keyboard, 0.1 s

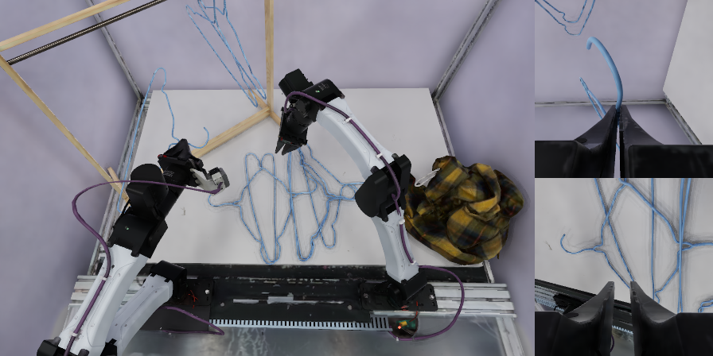R 15 773 532, -34 92 20, 92 37 -11, 17. L -218 635 453, 35 15 92, 11 97 -20, 3. Camera 962, -3 87 49, 100 3 0

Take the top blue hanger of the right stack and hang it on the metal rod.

R> d2 f3 w1 q1 L> a6 r7 w1 i1 q1 l2 x3
